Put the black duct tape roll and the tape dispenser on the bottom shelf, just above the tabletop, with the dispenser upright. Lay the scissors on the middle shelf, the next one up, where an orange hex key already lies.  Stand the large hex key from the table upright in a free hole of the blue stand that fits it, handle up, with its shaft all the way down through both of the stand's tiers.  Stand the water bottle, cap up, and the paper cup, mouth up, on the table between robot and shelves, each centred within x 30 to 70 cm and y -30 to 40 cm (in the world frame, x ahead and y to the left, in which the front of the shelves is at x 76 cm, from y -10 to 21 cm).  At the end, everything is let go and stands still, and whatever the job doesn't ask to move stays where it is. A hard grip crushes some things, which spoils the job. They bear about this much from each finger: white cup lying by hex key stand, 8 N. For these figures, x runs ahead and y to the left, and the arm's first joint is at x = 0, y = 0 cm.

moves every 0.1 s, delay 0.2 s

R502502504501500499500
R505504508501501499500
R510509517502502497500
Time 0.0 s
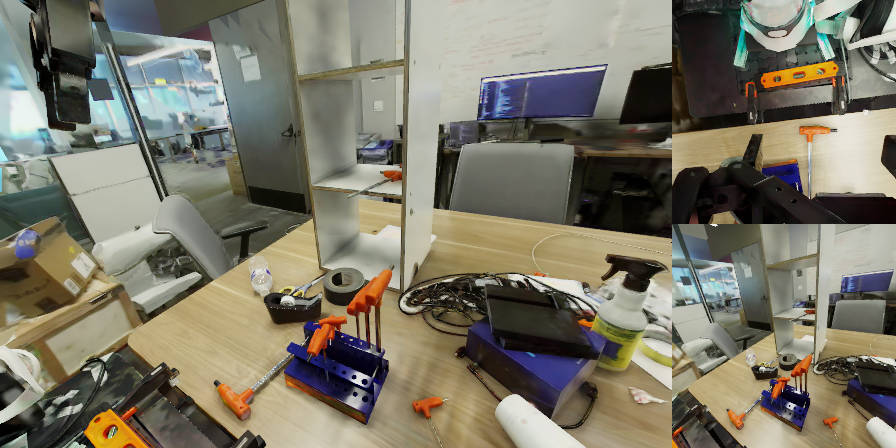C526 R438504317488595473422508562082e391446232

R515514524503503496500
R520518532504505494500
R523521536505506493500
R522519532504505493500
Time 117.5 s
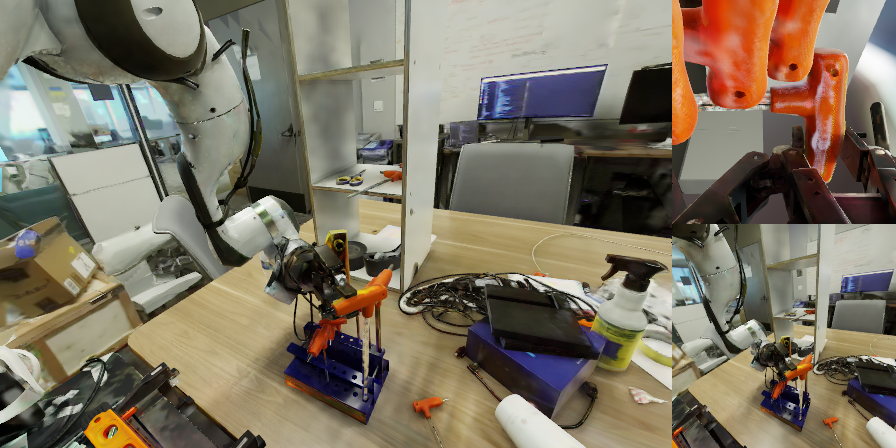C526 R505571327554489417501401514027e446477331

R496503495504499497490
R495503495504499496490
R495503494504499496490
R495502494504499497490
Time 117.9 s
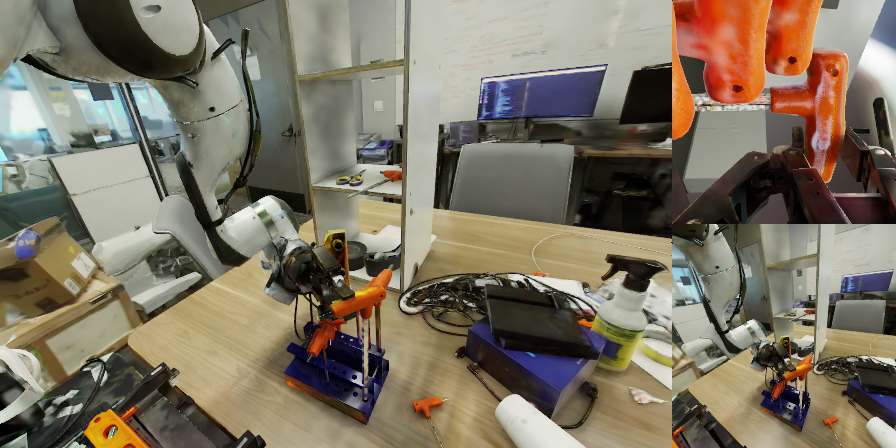C526 R504571326554489416499401512027e445477331

R497500495504499498490
R497500494505499498490
R497500494504499498490
R498500495503499498490
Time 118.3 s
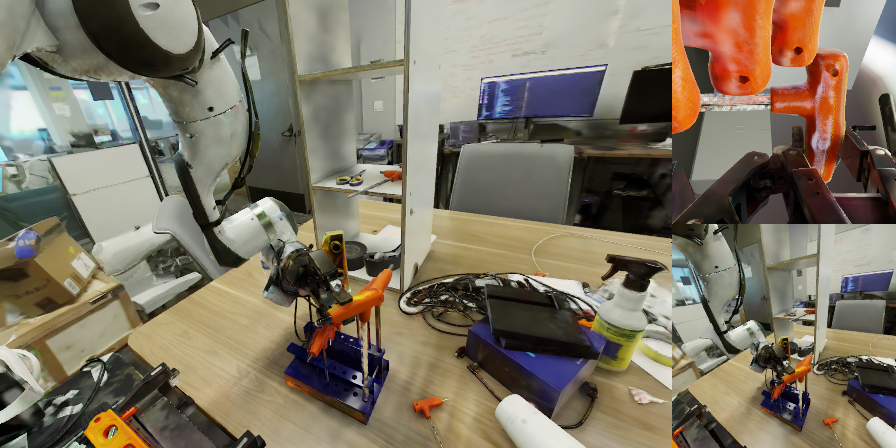C526 R504572325554490416498401510027e445476331

R498500495503500498490
R498500495
R498500496
R498500496
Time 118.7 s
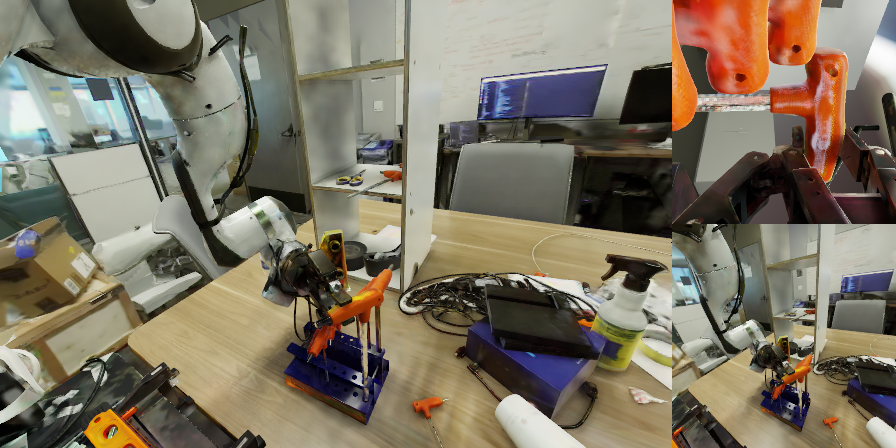C526 R504572325554491416497400508027e445476330

R499500497
hold
hold
hold
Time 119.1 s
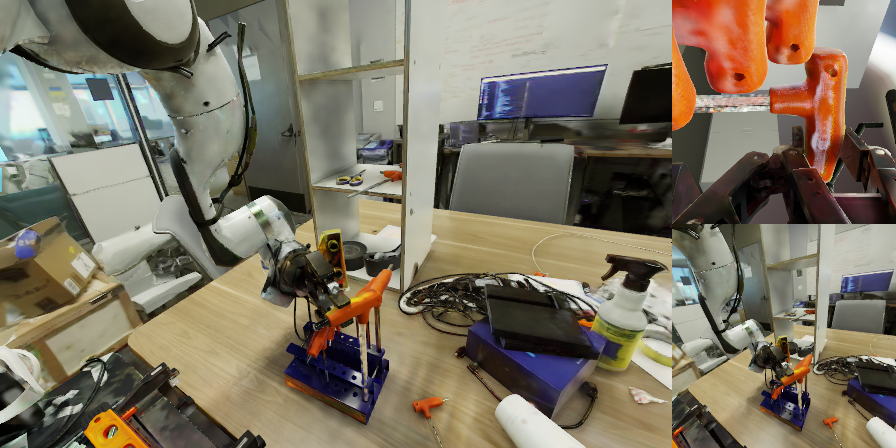C526 R503572324554492416496400507027e445475330

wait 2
R502500502498500501490
R503500503497500502490
R504500506496500503490
R506500508494500504490
R507500510494500504490
R507501511493500504490
R506503512493499503490
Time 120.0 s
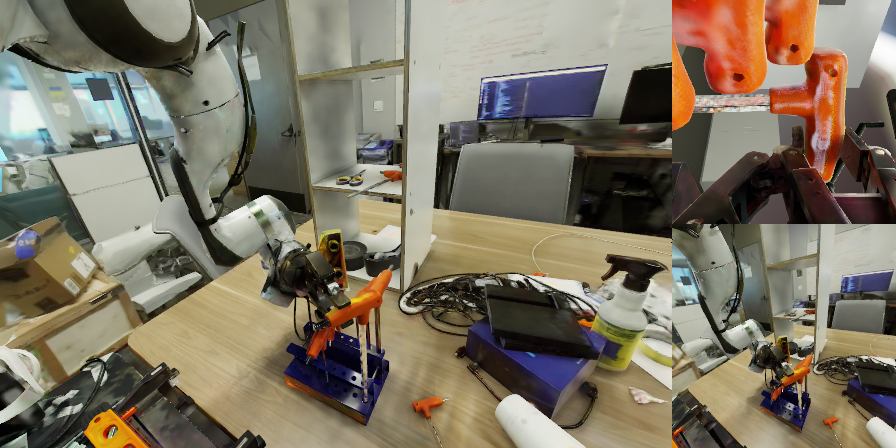C526 R503572324554492416497400507027e445475330

R505505512494499503490
R504508511494499502490
R504510511494499502490
R504508511494499502490
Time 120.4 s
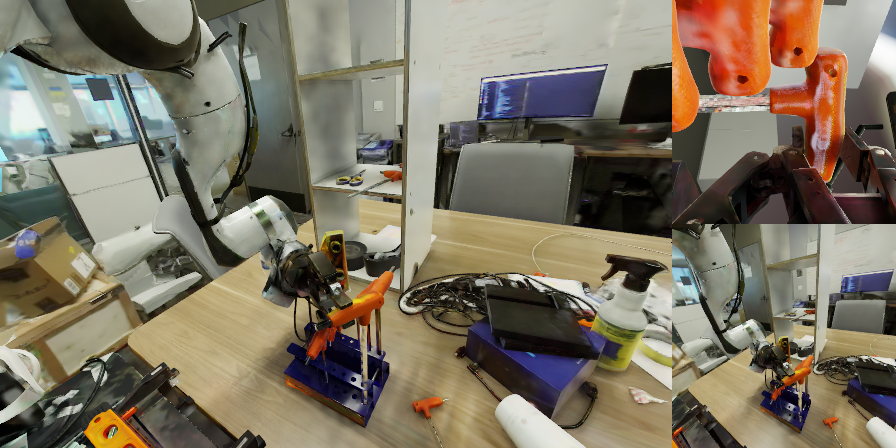C526 R504573324553492416498400508027e445476330

R504508511494499502490
R504509510495499502490
R504508510495499502490
R504509510495499501490
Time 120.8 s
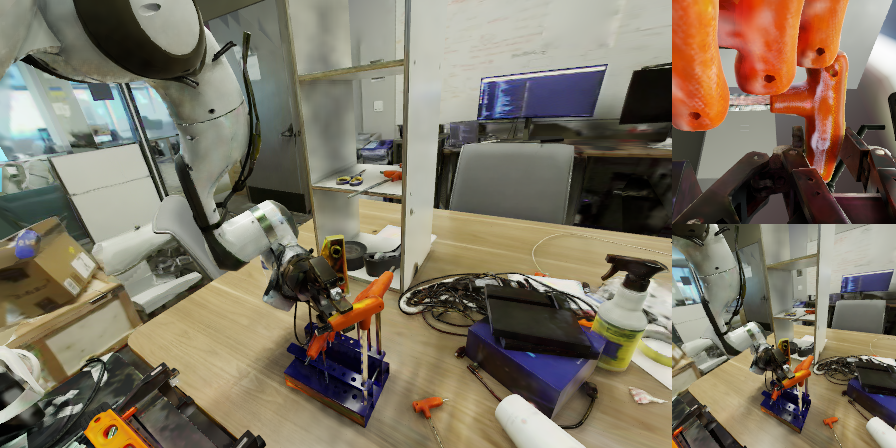C526 R504575324553492416499400509027e446478331

R504510510495499501490
R504510510496499501490
R504511510496499501490
R504511510496499501490
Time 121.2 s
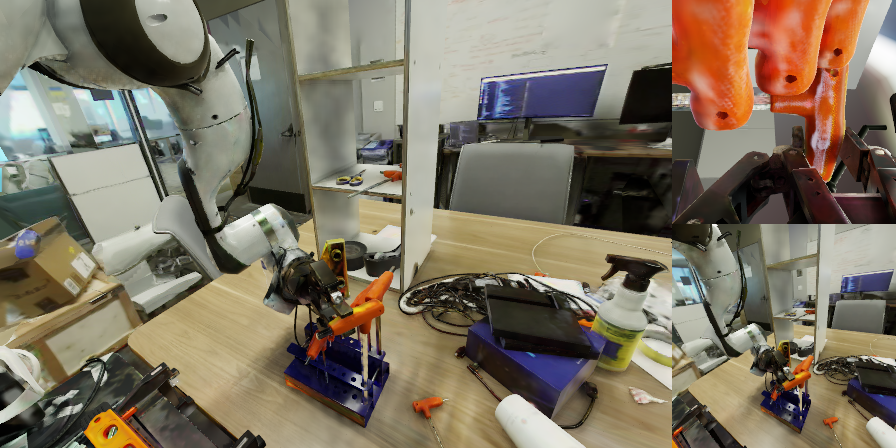C526 R504577324553491416499400510027e446479332

R504510510496499501490
R503511510496499501490
R503513510496499501490
R503515509497499501490
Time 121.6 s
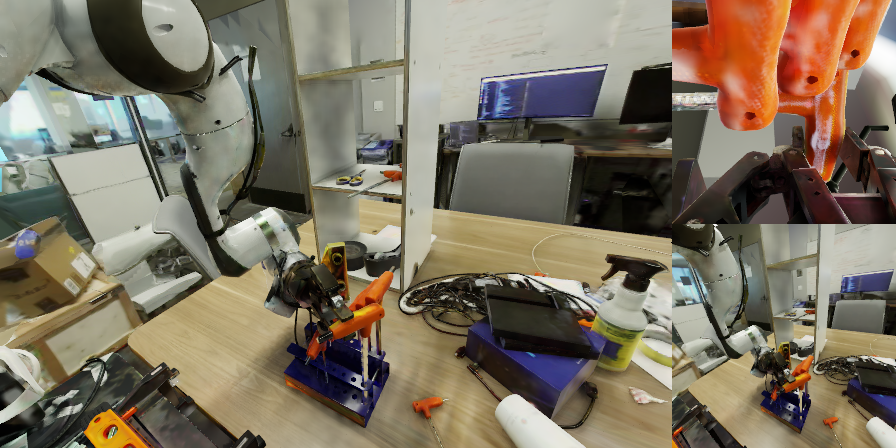C526 R504579324553491416499401510027e446481333

R503515509497499501490
R503515509497499501490
R503515509497499501490
R503515509497499501490
R503515509497499501490
R503515509497499501490
R503515509497499501490
R503515509497499501490
R502508504499499501490
R500500500500500500490
R500500500500500500514
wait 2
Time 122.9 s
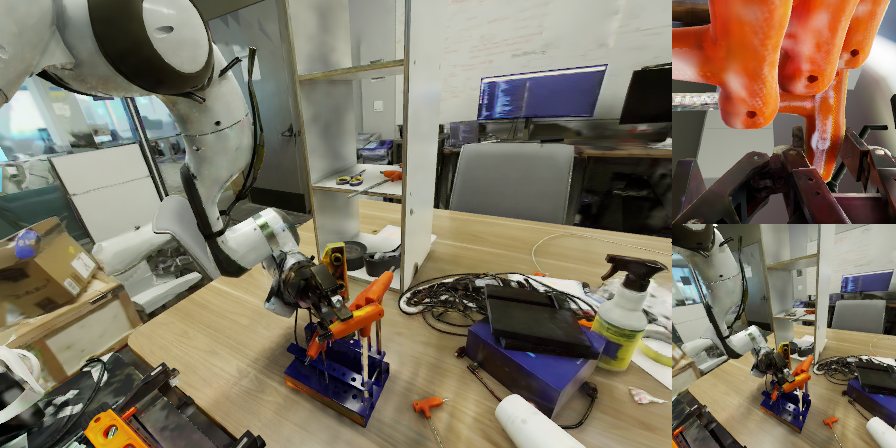C526 R503579324553491416499401510027e446481333

R501501501500499501493
R501501502500499501486
R501501502500499501487
R501501503
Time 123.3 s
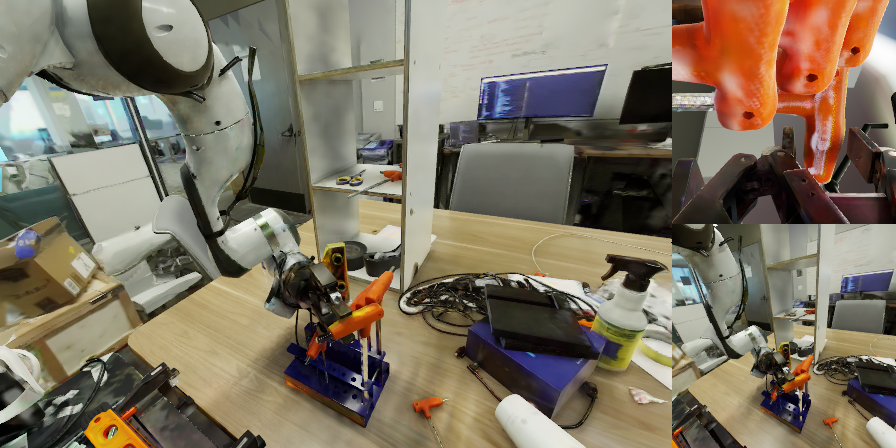C526 R503578323553491416498401510031e446481333

R501500502
R501500502
R501500502
R501500502
R501500502
R501500502
R501500502
R502500501499500501517
R502500501499500501517
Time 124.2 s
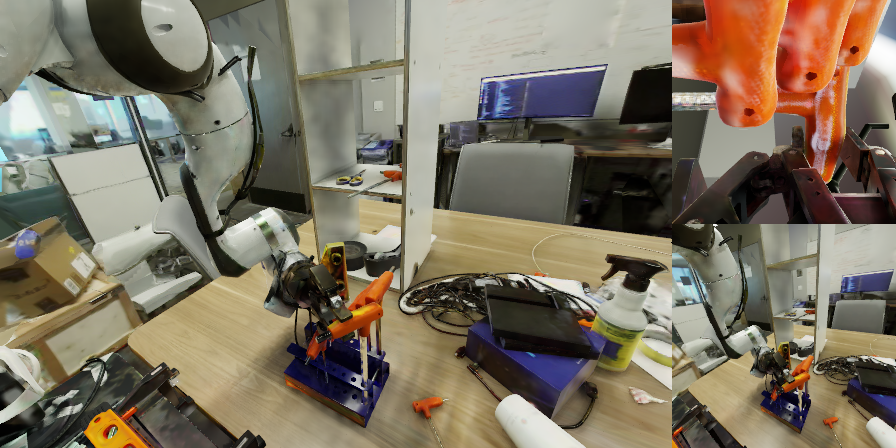C526 R503579324553491416499400510028e446480333

R502500500499500501514
R501500500499500500506
hold
hold
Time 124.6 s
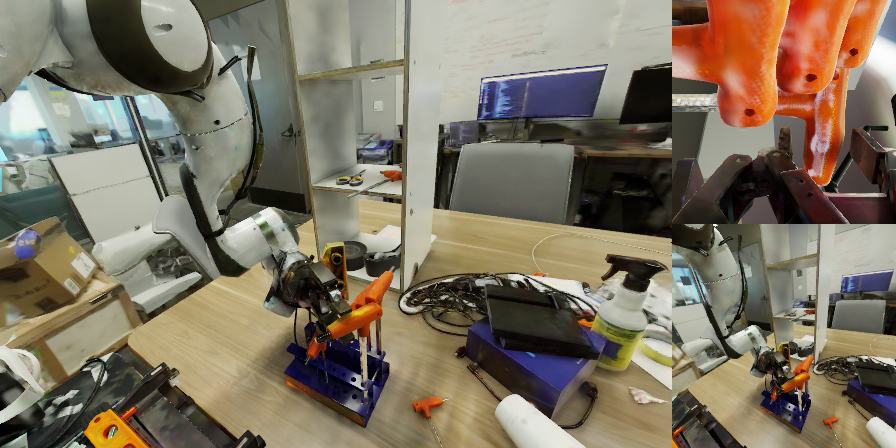C526 R504578324554491416499401510044e446480333

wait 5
R499501502
R498501503
R495499508
R492497513
R489490519
R486482523
R485474525502502499500
R483468525504504499500
